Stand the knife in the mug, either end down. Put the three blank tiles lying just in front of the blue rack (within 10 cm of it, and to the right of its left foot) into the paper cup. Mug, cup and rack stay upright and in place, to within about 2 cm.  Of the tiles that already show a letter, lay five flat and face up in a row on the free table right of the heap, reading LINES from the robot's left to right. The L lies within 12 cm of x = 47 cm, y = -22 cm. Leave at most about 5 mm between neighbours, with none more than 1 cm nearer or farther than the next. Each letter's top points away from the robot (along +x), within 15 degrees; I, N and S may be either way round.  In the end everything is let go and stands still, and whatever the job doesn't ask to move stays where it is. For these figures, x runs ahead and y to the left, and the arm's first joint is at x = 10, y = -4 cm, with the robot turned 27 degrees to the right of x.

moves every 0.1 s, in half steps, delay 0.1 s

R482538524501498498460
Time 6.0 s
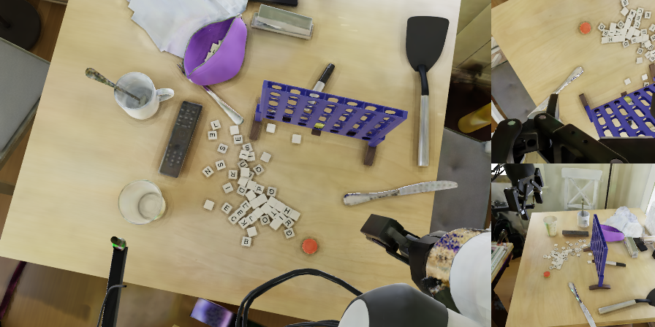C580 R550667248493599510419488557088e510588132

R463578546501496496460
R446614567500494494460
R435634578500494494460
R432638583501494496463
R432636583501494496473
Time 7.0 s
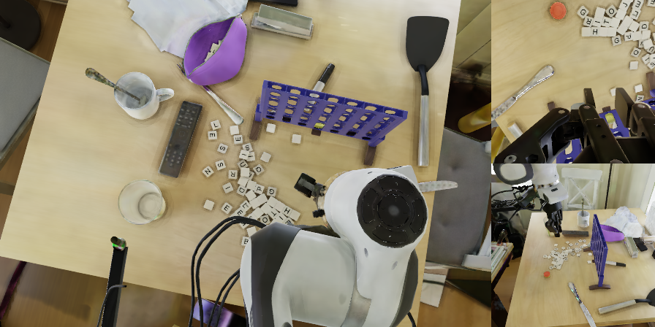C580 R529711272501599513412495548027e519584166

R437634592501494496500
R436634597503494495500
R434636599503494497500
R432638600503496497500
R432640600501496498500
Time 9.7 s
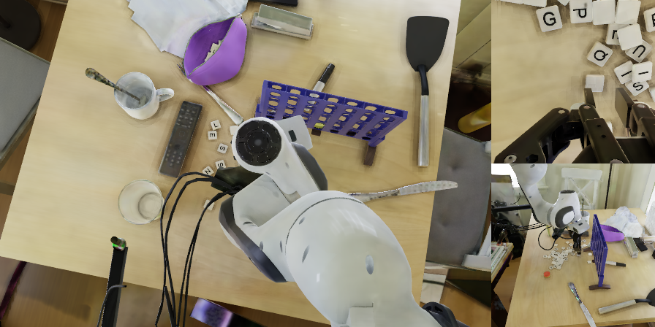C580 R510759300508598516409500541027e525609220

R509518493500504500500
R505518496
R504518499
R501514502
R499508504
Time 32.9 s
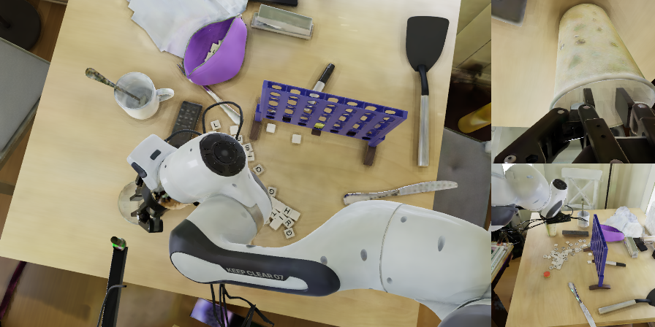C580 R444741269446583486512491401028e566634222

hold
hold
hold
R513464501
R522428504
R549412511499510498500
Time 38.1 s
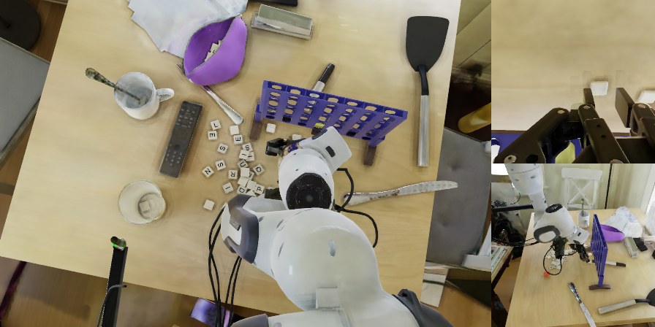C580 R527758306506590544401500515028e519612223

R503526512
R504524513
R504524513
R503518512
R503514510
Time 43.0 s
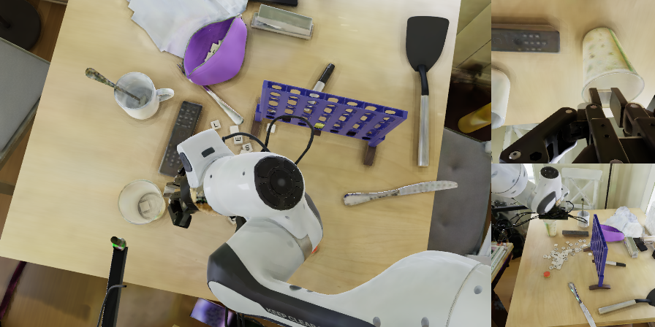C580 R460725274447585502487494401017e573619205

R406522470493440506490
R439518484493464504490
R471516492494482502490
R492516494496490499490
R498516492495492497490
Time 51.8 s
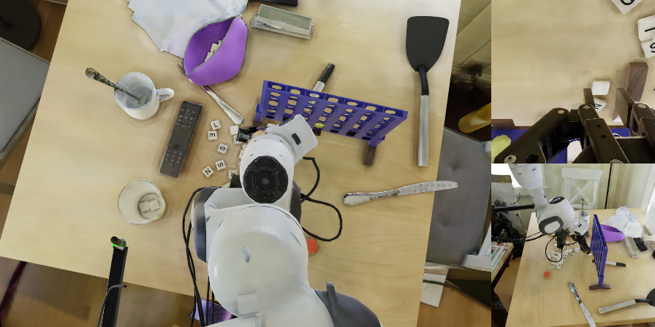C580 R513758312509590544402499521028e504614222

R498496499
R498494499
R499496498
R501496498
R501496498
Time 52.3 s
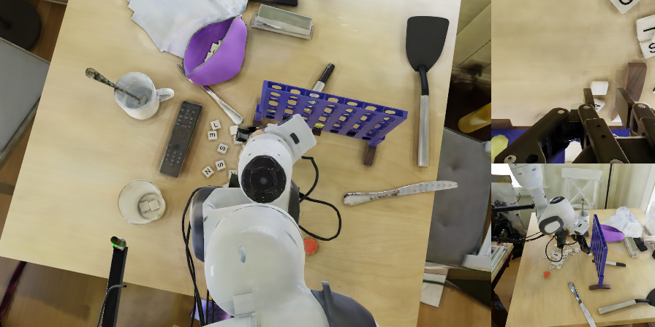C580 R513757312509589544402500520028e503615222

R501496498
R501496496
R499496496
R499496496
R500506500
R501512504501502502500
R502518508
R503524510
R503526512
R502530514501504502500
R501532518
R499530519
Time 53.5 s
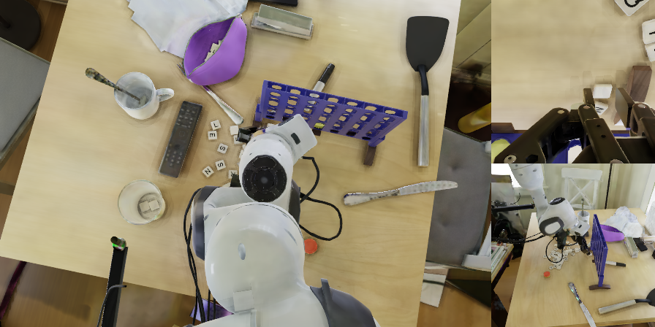C580 R514759313510590543402501520028e503616222

R499526517
R498522515
R499518513
R499516511
R498516509
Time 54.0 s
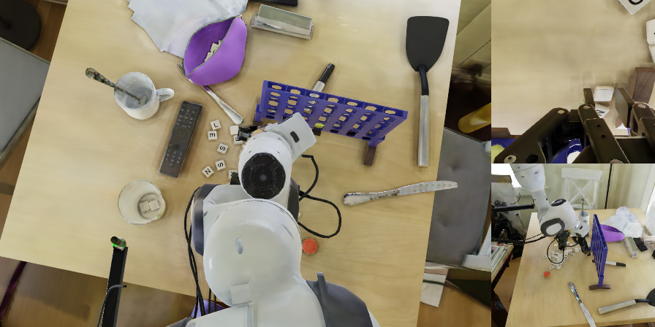C580 R514761314510590543402501520028e503618224

R498516509
R498514509
R498510507
R497506505
hold
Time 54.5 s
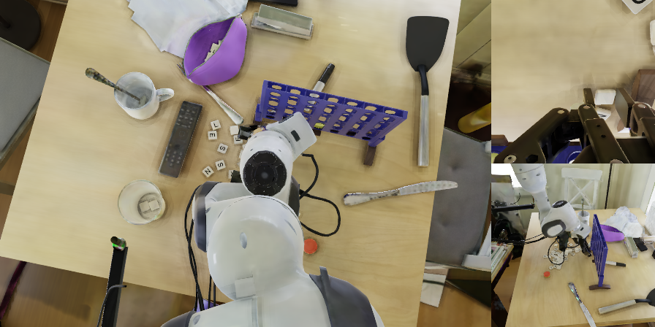C580 R514763315509590543402500522028e504619225

hold
hold
hold
R498498501502498499472
R500498500502498499472
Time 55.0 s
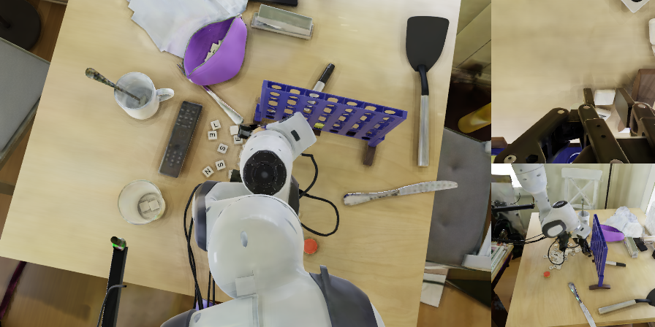C580 R513763315509590544402499522021e504619225

R499498498502498499475
R501498498501500498483
R503498497499500498483
R503498497499500498483
R503498497
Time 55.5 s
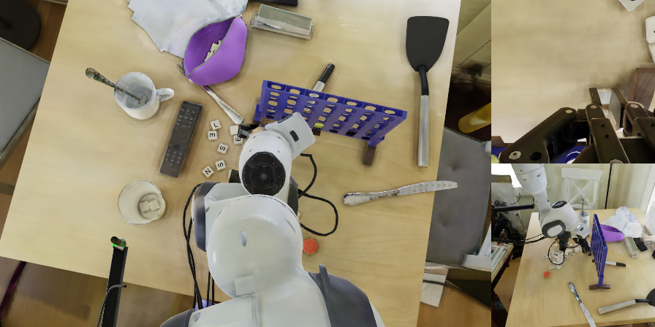C580 R513763315509589544402499522017e504619225

R503498497
R503498497
R503498497
R503500495
R501500496
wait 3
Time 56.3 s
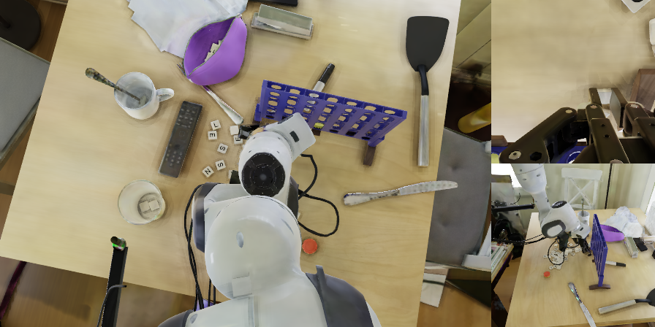C580 R514763315510589544402500522017e503619224

hold
R500476485
R501452473
R501428460
R499410451
R488400441499492504490
R477400434499482504490
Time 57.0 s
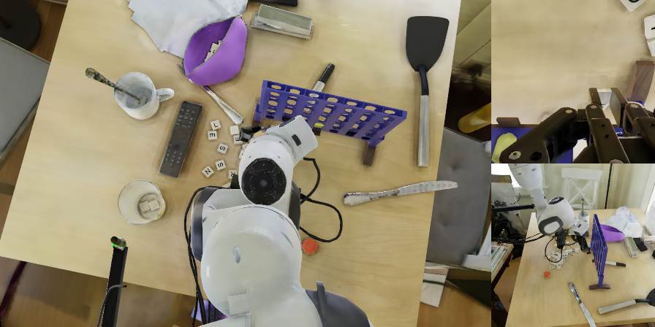C580 R514754311510589545402500522017e504612219

R447404428499456504490
R423408426501434504490
R407410426504418505490
R408406432505410505490
R414406437507408504490
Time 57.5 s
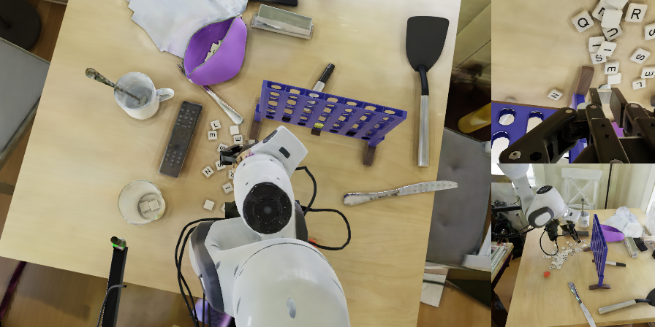C580 R498742299490589544401495486017e517600209

R427416446509416502490
R444430457508430498490e621478450
R441440460506430498490e627496458
R458450476506446498490
R444450476507438502490
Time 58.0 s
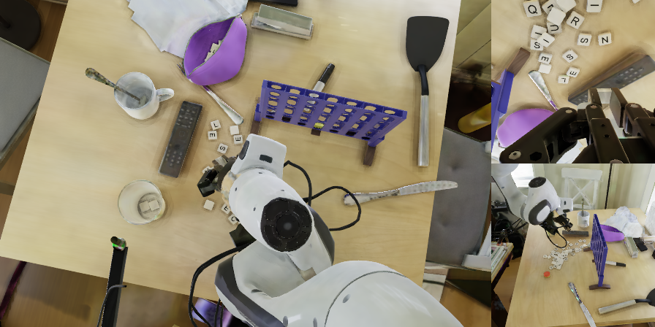C580 R485731289469588537416494446017e540597202

R424452473507426504490
R408450470507416509490
R401454474508412512490
R395456482507410517490
R394468484505408519490
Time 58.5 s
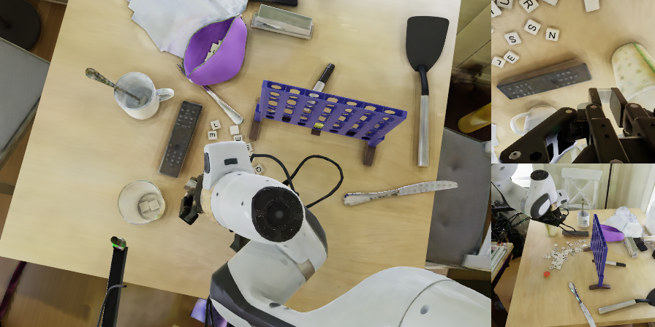C580 R468728275455588514457492410017e561608203

R392478486504408522490
R392486486504408522490
R390492487502410520490e528632586
R418488504502436516490
R448480523504462513490
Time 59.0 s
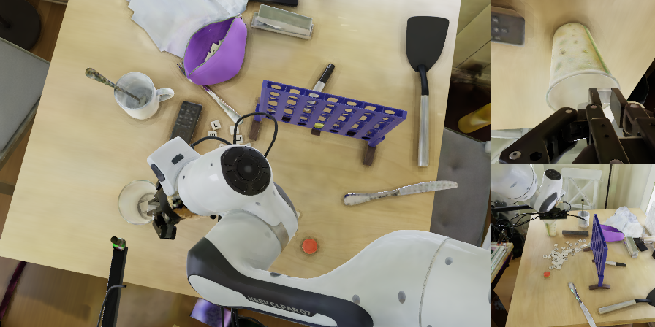C580 R451730266449585487505488401017e571624212

R479476535505484509490
R501476539506492507490
R509476539507496504490
R509476539507498502490
R507478533
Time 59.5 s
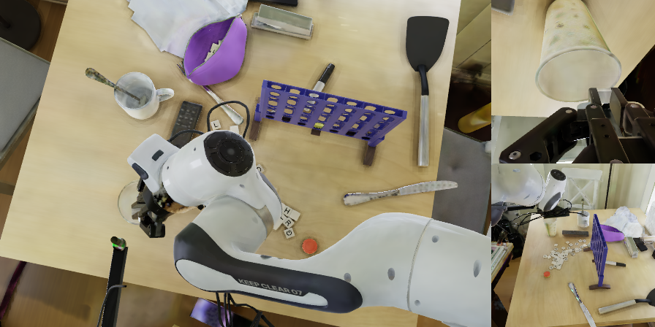C580 R447730268446583485512490401017e571630216

R506482521
R505490509
R504496501
R505500496
R505502495
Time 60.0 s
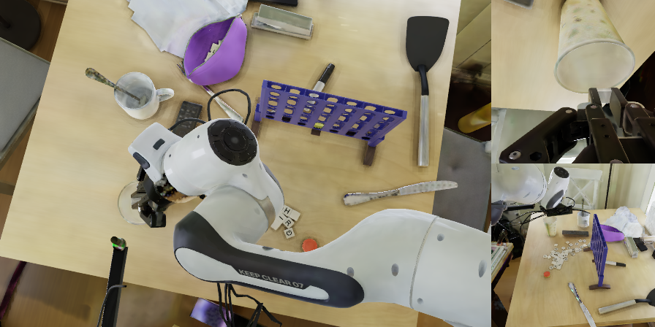C580 R448727271446583486513491401017e571630216

R505502495
R503502495
R503502495
R503502495
R503500497
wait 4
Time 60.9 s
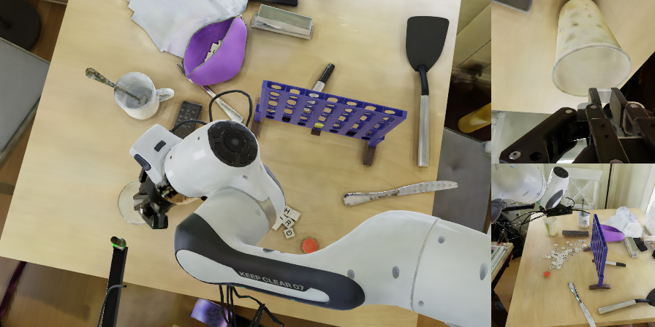C580 R449728270447583486513491401017e571629216

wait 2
R491520498
R485542498
R479562498
R473574499
R471566502
R472552506
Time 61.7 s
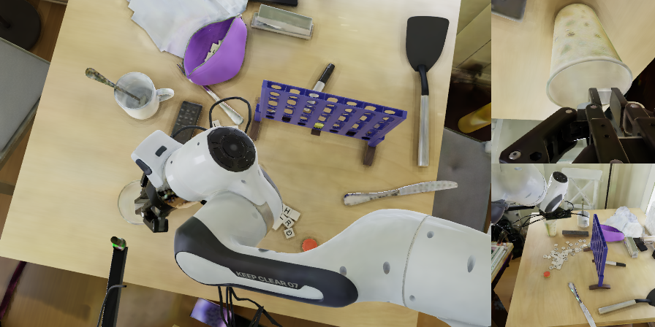C580 R447735268447583485513490401017e569630218

R475540509
R477536513
R479530514
R480526512
R480522512
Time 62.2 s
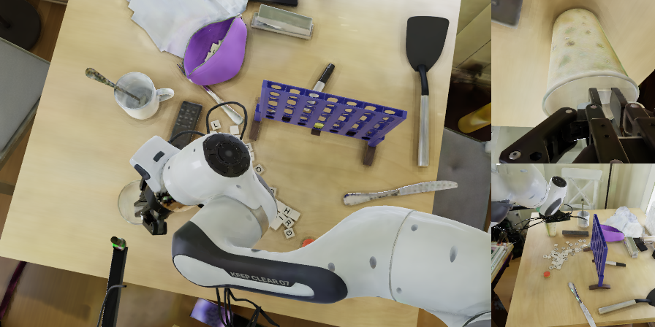C580 R447738268447584485513490401017e567631220

R480520512
R480520512
R480520510
R481516507
R485512504
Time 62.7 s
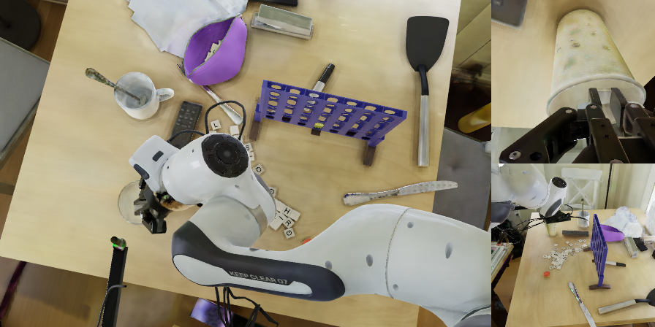C580 R445740269447584486513492401017e566632221

R490504503
R499500502
hold
R504498501
R506498498
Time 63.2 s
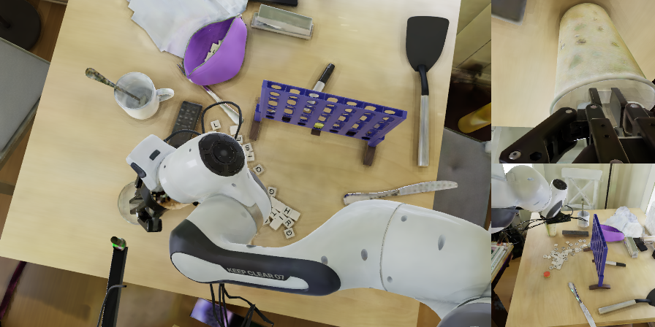C580 R444741269446583486512491401017e566635222

R506498498
R506498498
R506498498
R506498498
R506498498
R506498498
R505498496500500500514
R503496497500498500511
R503496495500498500511
R501496496
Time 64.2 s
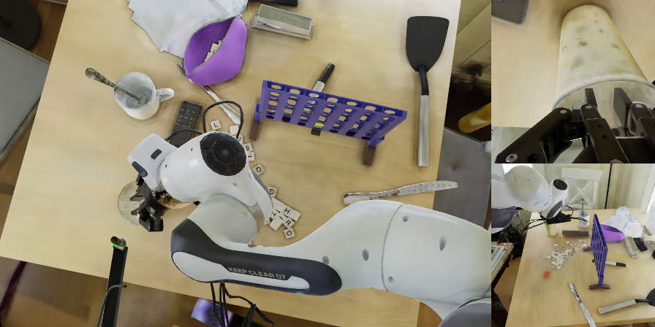C580 R444741270446583486512491401028e566635222

R501496496
R501496496
R501498496
R501498498
R501500498
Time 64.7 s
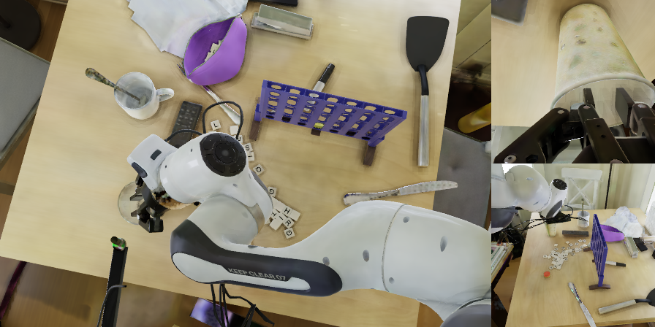C580 R444741269446583486512491401028e566635222

hold
hold
hold
R511466503
R522430504
R548412507499512496500
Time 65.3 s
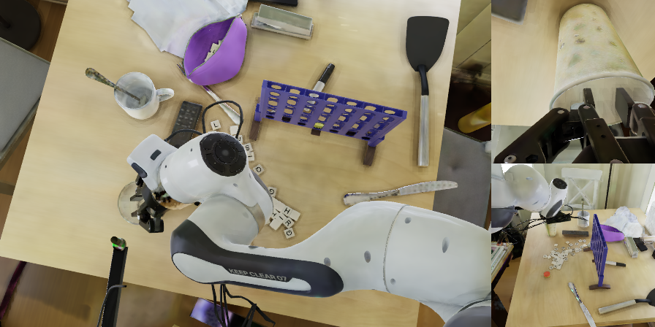C580 R445737270446583485513491401028e568632219

R571412509499526490500
R605452506498552480508
R627490502494574471508
R639516501493590467506
R644524503492596463500e404338408
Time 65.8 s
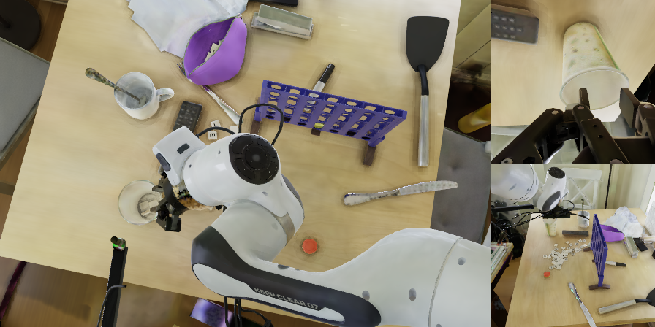C580 R461728271451587497484488402036e571619207

R650526508491600461500e381346417
R653526513489602461500
R655522519485602463500
R653518522484602465500
R648514523481602470500
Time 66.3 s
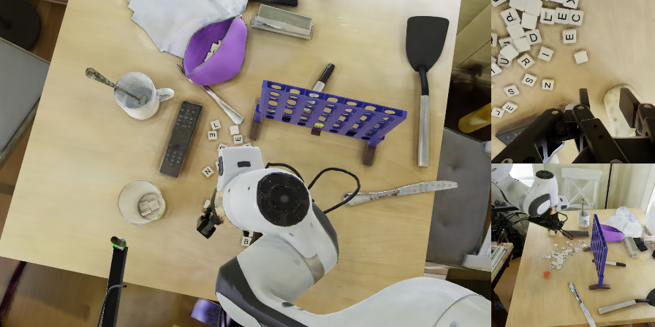C580 R489735270474596507430486430036e558600195

R644514524480602474500
R641516521476600480500
R636518520472600483500
R629516524470600488500e486502516
R624516528469598492500e506514528
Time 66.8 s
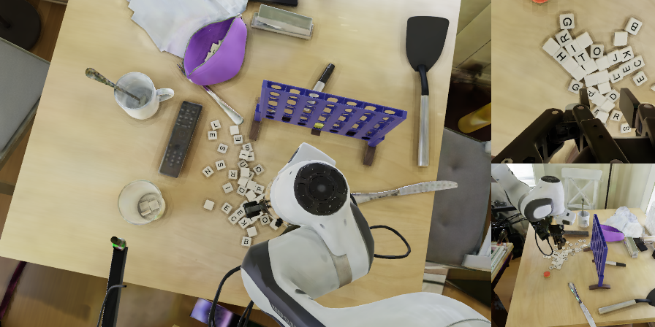C580 R518739271491600501401491486036e549593191

R620518529466598497500
R618520527465598501500
R615526526465598508500
R611534525464598514500
R609544526465598522500
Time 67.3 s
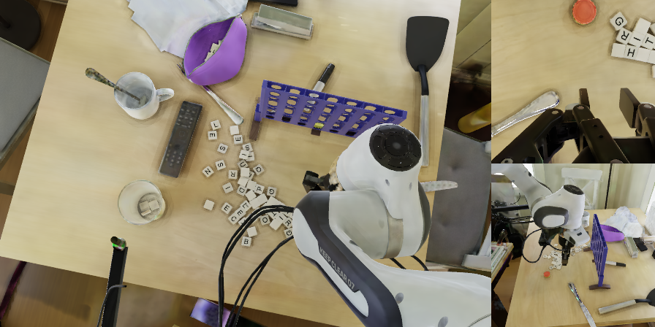C580 R545740272490599488411497546036e554596193

R608550528464600527500
R608554528467600532500
R612556529470600535500e603596536
R609560528473594539500e601600528
R607564526477590538500
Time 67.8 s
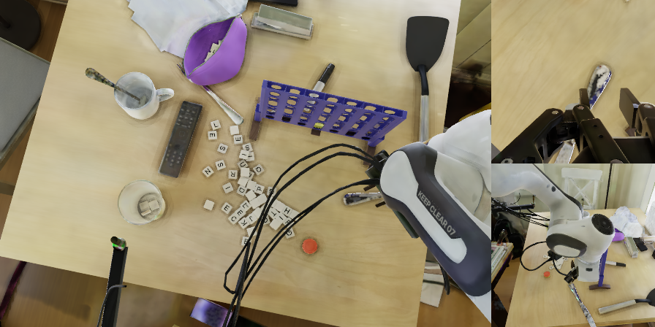C580 R571744275464592487459497591036e568607196

R573574523481568530500
R542586517486548525500
R508576514488528518500
R489558511489516513500
R484542509490510509500
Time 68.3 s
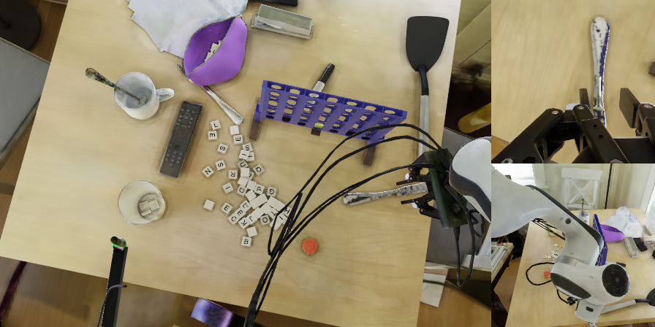C580 R580752277453588493481497598036e577615197

R485530506491508507500
R487526504491506507500
R484528502491506507500
R486526502493504506500
R492524500495502504500
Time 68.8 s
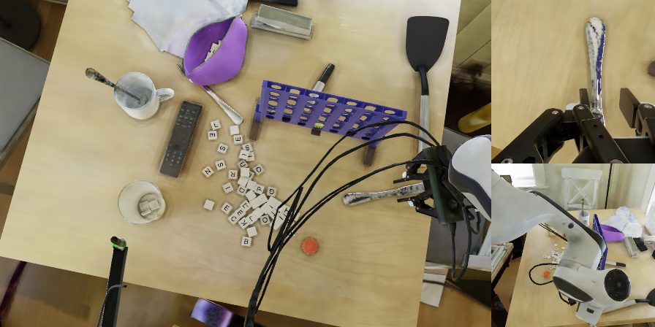C580 R578754278451587493483499599036e578618198

R499516498
R504506499
R506498498
R504494499
R501494498
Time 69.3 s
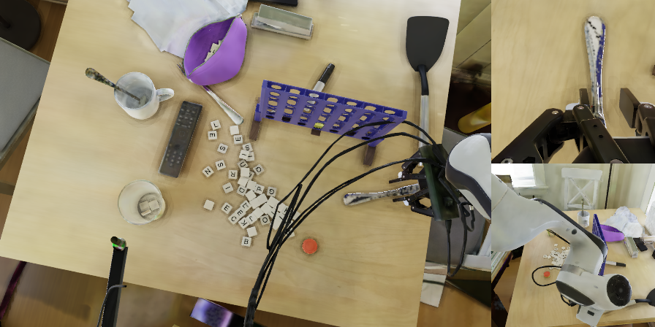C580 R578756279450586492484500599036e579621199

R499496496
R498496494
R500496494
R500496494
R500496494
R500496494
R500498494
R498498494
R498500494
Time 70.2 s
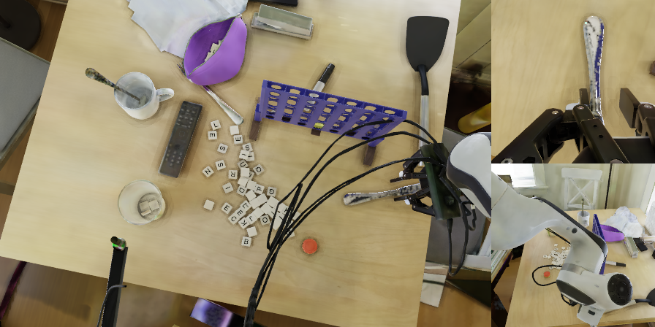C580 R578755279450586492484500599036e579620199

R498512494
R499522498
R500528500
R501532504
R501530510
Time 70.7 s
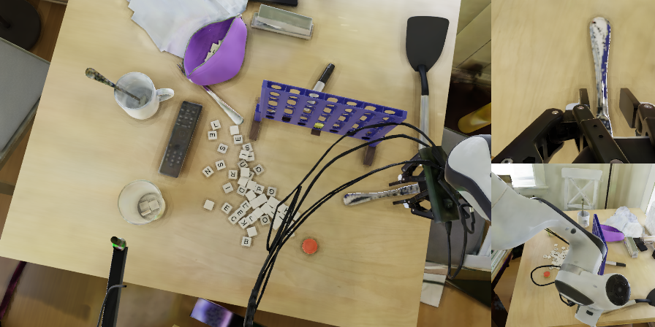C580 R578756277450586490484502599036e579620199

R501534512
R502536516
R504540515504498499500
R505538517
R506534521
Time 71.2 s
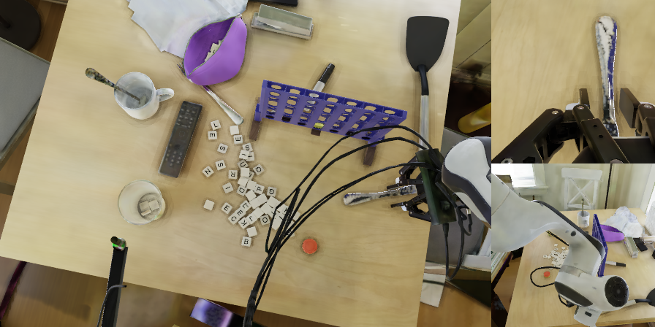C580 R577759275450586489483503598036e579621200

R506528523506500500500
R509524525506500500500
R509522525506500498500
R509522526506500498500
R508520523
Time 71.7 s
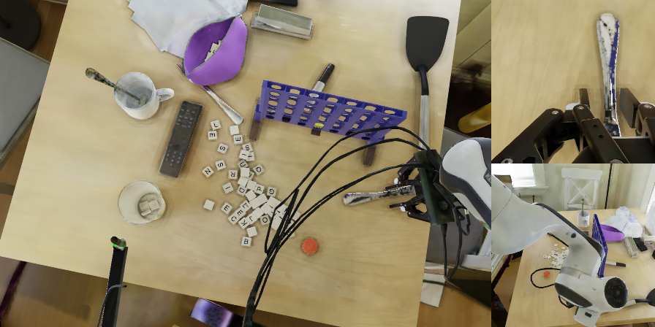C580 R578760276450586489483502599036e580622201

R504516515
R503510510
R501504504
hold
hold
